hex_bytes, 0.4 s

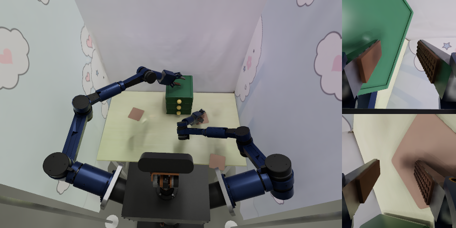R 216 1248 759, 50 64 58, -42 77 -48, 45. L 54 1000 871, 68 64 35, 57 -77 30, 46. Camera 1282, -1 85 52, 100 1 0

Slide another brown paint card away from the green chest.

8C584F79D80D86485266880080080080080080066F
